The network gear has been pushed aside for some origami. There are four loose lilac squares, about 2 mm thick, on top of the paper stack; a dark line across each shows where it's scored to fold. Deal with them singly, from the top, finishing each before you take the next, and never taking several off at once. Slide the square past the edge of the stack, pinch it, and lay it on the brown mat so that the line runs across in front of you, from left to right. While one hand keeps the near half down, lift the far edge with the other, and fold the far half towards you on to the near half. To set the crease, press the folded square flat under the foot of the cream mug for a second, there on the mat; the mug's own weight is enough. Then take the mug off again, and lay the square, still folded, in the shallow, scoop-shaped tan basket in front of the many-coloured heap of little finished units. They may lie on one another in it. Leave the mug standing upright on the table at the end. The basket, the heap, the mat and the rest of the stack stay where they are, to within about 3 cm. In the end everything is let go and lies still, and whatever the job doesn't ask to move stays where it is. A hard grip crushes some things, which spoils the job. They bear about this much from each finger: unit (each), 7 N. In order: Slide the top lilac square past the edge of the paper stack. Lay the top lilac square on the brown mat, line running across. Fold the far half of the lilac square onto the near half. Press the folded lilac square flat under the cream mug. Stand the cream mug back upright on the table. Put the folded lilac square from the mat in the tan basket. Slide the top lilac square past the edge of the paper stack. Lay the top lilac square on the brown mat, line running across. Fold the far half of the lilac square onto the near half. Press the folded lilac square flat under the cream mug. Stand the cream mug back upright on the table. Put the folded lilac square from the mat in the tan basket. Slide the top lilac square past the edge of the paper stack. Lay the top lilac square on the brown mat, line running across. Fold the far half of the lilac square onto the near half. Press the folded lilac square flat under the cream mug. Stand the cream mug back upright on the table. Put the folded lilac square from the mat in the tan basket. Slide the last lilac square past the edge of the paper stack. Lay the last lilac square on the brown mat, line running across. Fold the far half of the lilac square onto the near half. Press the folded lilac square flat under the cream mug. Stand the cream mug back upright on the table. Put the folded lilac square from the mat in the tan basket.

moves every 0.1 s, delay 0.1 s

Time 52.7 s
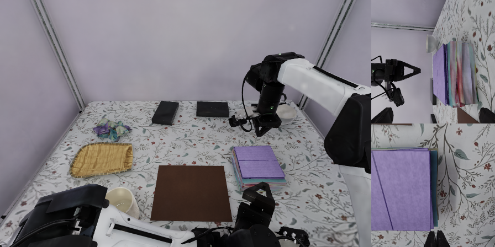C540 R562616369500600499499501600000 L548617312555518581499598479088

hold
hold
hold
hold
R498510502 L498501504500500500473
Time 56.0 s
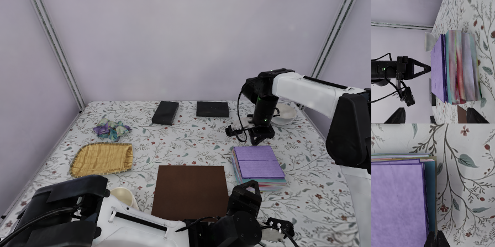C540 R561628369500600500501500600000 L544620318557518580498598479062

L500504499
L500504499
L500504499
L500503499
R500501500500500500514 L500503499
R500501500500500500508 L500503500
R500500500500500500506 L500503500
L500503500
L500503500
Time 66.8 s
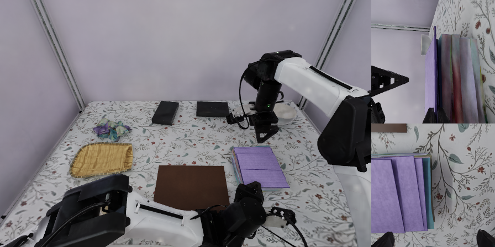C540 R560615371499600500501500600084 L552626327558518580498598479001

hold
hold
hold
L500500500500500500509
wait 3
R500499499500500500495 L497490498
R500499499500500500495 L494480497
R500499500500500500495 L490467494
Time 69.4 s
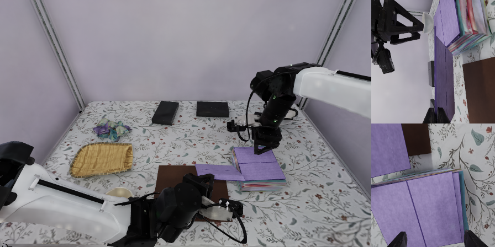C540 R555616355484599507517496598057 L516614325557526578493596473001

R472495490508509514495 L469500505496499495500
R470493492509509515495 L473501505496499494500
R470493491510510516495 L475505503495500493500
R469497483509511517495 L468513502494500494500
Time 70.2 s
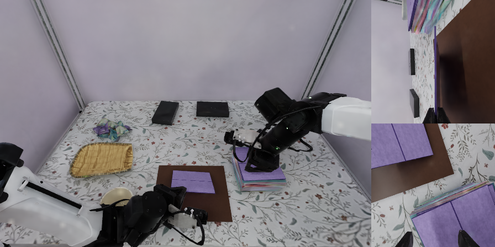C540 R545617338467592522537491593044 L497629324556537574493591460001

R463496486511515522495 L496519491491499496500
R469499489509513518495 L497516493493499497500
R468497487510514519495 L496514495495500499500
R467496491512517522495 L496508496
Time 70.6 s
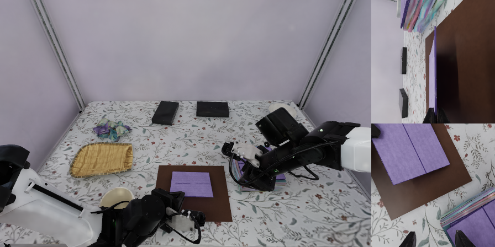C540 R538618329457585530546493588038 L496633323557540572497588453001

R474500493510514518495 L496504497
R473500491510514519495 L496503498
R473495499511515519495 L496503498
R475499496511515519495 L497502498
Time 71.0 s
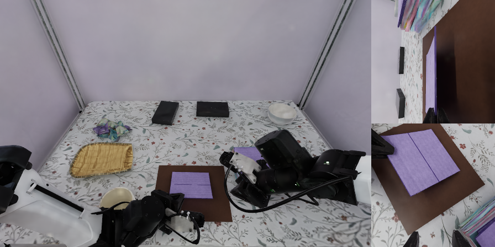C540 R533622322451578539556494583031 L496634323557541571498587451001

R478495498509511515495
R481491503509512515495
R483489505509511515495
R484494500508510514495
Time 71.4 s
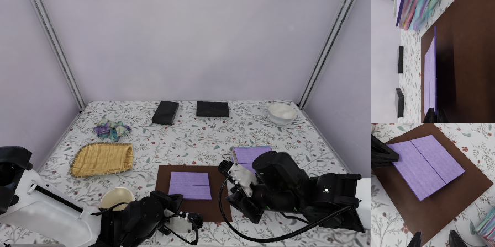C540 R529625318448572547563496577025 L495635322557541571498587451001

R486495499507508512495
R486492502507508512495
R486491502507507512495
R488493501506507511495
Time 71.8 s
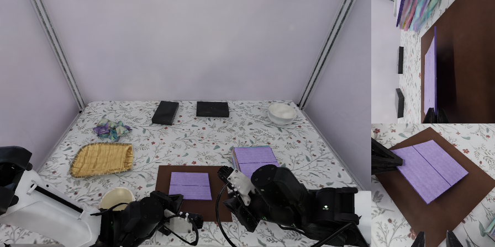C540 R526626316446567552567497574019 L495635322557541571498587451001

R488496500506507510495
R490496501505506509495
R491495503504505508495
R493496504503504506495
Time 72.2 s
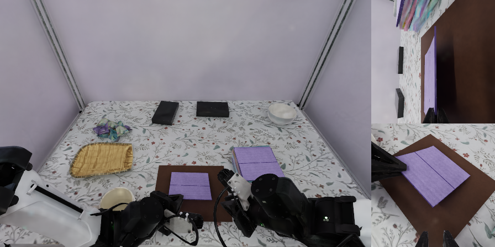C540 R525626314445563555570498572012 L495635322557541571498587451001

R494496504503503505495
R494498503502502504495
R494498502502502504495
R495499502502502504500
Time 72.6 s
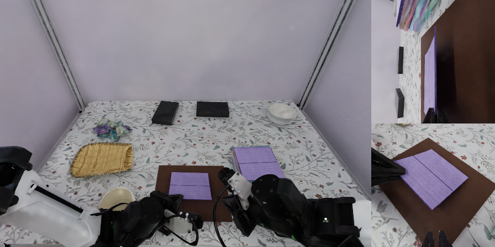C540 R524626315445561557571499570002 L495635322557541571497587451001

R496497502502501503500
R497497502502501503500
R498496502
hold
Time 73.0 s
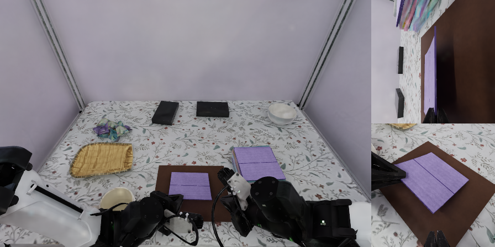C540 R523625316444558559572500569000 L495635322557541571497587451001

hold
R501502499
R501502499
R501502499
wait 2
R495507505 L500504500496499500500
R491513511 L500508500492499500500
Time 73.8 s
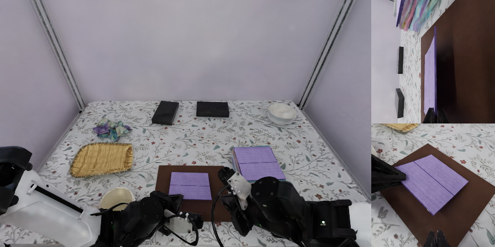C540 R523625316444558559573500569000 L495635322557541571498587451001

R491512511 L500508500492500500500
R488507514 L501509500491500501500
R486498516502500504500 L502507499491501501500
R485498517502500504500 L502506501490500500500
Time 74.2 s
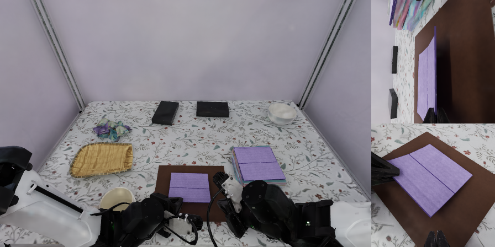C540 R522632317446561558573499569000 L495637321557546568497584446001

R485497516502499504500 L504502503491500500500
R485490514503499505500 L504499504493499499500
R485487514503499505500 L505498504493499499500
R485488514503499505500 L504499504493499499500
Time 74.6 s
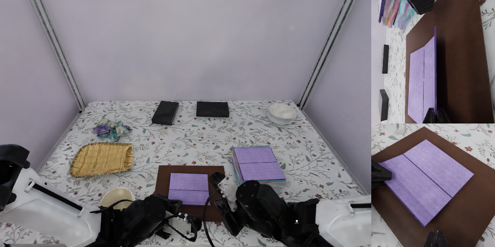C540 R521636319447562558574499568000 L494640320557551565496580440001

R486491514503499504500 L504500504492499499500
R487493514503499503500 L504500505491500499500
R487493514502498503500 L504500505491500499500
R488490513503498504500 L504498505493500499500
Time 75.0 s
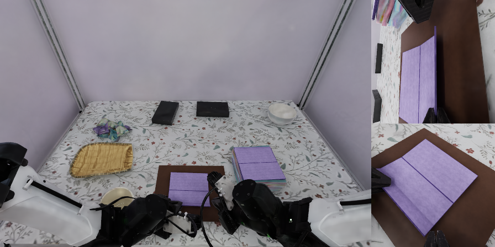C540 R519637321447562558574499568000 L494641320557555561497576435001

R489488511503499504500 L505497504495499499500
R490488508503499504500 L505496503497499500500
R491488507502499503500 L505496504
R492489507502499503500 L505495504
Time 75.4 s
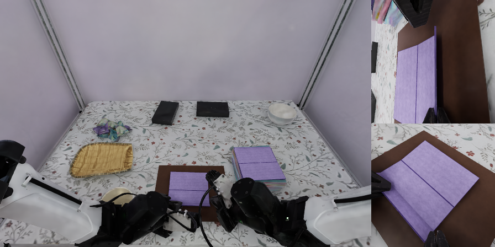C540 R518637322447561559574499568000 L494641320557557559497574432001

R492490507502499503500 L503496504
R493491506502499502500 L501497503
R496494505 L500499502
R498497502
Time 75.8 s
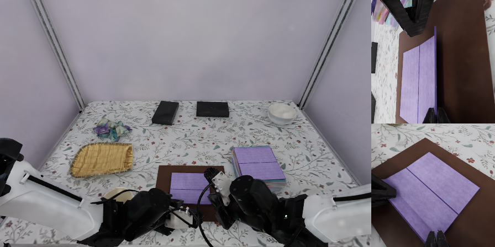C540 R516635323445559559573500568000 L495640321557558559498573431001

hold
hold
hold
R500503500 L500498501493500500500
R500505501 L500497501485500500500
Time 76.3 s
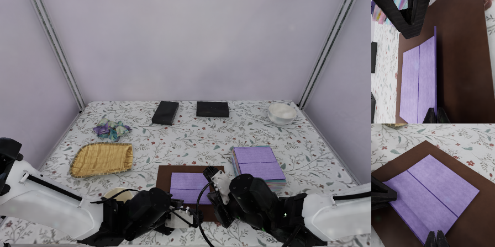C540 R516634324445558560573500568000 L495640321557558559497572431001

R499509502 L500496502479500500500
R499511502 L499497499475501501500
R499513502 L499504495477502502514
R500517500 L501504494479502501508
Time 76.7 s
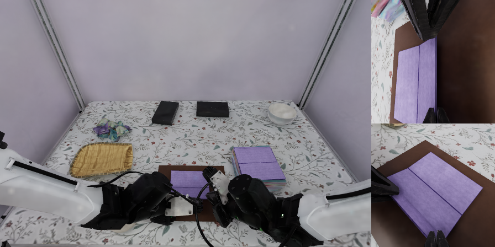C540 R515636325444557560573500568000 L495639324556567549499559420003

R501517499 L501503493486502500512
R502515499 L499506491490502501505
R503511498 L497504484488502502506
R504511497 L498500479484501502500
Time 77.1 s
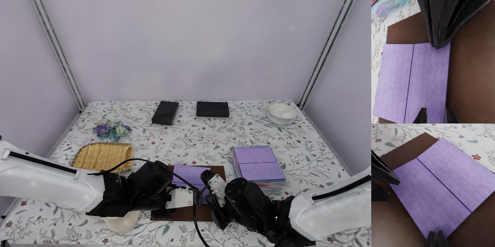C540 R514640325445558559573500568000 L495639324556573540499548412016

R506509496 L498489488479501501500
R506509496 L497480498476501501500
R507507495 L496483516474501502500
R507507495 L494492526472502503500
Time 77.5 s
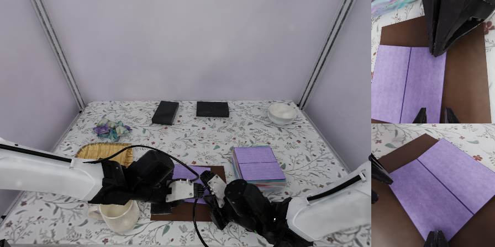C540 R513641325444557560573500568000 L496634324557577528501533406017

R507508495 L494504517475504504500
R507508495 L494520515474506506500
R506507496 L494529511472508508500
R504504497 L497526510475508507500
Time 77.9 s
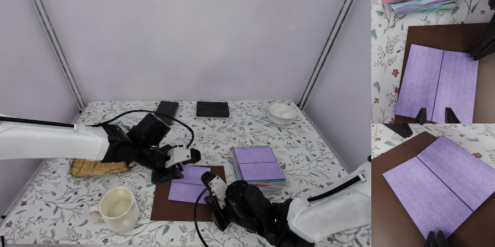C540 R515642325444557560573500568000 L496627337559580515506514401017

R502502498 L497522512477507505500
R501502499 L495521506479507505500
R501502499 L498520502480507504500
R501502499 L498520500482506504500
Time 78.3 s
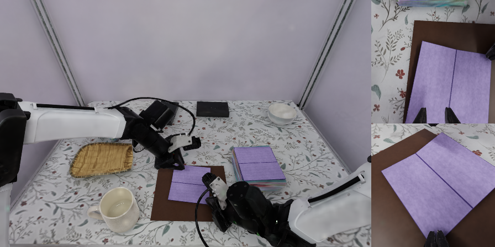C540 R515642324444558560573500568000 L496629347558582501505497400017

R501502499 L496520494485506503500
R501502499 L496519492487506503500
R501501500 L497518492488506503500
L499517495488505502500
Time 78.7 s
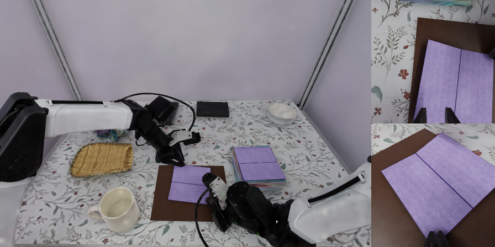C540 R515642324444558560573500568000 L496630350557582492504488401017

L499518497489504502500
R501501500 L497519496489504502500
R501501500 L498519495489504502500
L498518494489505502500
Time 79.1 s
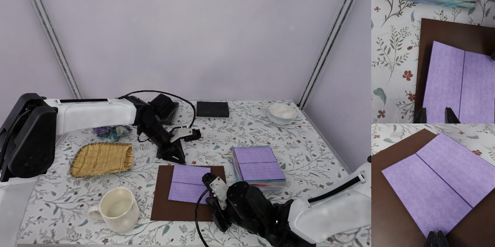C540 R515642324444558560573500568000 L497630353557581488503483401017

L498517492491505502500
L497517489492504502500
L497517487493504502500
L498516487493504501500
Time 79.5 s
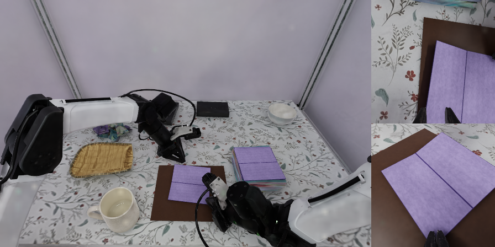C540 R515642324444558560573500568000 L497631354557581485503480402017

L498516488493504501500
L498516488494504501500
L498516490494503502500
L498512492496502501500
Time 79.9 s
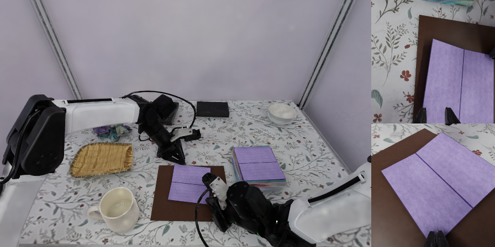C540 R515643324444558560573500568000 L496632353556581482501477403017

L499506495498502501500
L500501497
L500500498
hold
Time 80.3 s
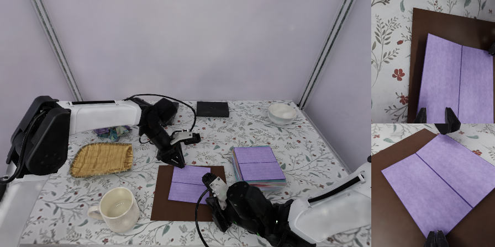C540 R515643324444558560573500568000 L496634351556580479500475403017

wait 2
R499494500500500501500 L503500507501504500500
R498488501501500503500 L506500513501507500500
R498488501502500503500 L506500514501507500500
R497488505500506501500 L504500512501507500500
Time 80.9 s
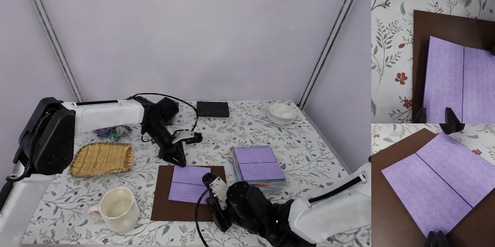C540 R515643324445558559573500568000 L498635354555580478496476403017

R497489509498513500500 L499498509500507501500
R497488510498513500500 L499496508500505500500
R497489511497517499500 L498497506500503500500
R498490511497519499500 L495498501
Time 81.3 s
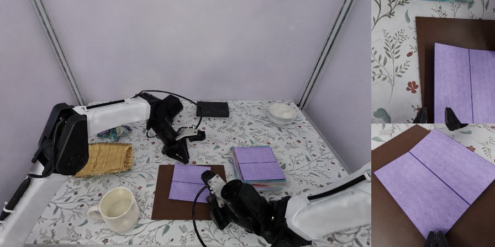C540 R516643326452562562578499562000 L500635357554581475489477403017

R498493511498516499500 L496497501
R498497509500512501500 L498497503
R499501506501507502500 L499497504
R497502505501505503500 L500497505
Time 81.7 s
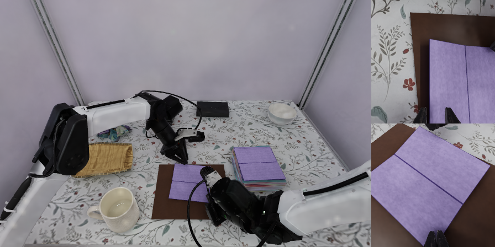C540 R516642328462566565585498552000 L499635356552581474488476404017

R495502504502503503500 L500498504
R495502503502502502500 L500499502
R495502502
R496502500
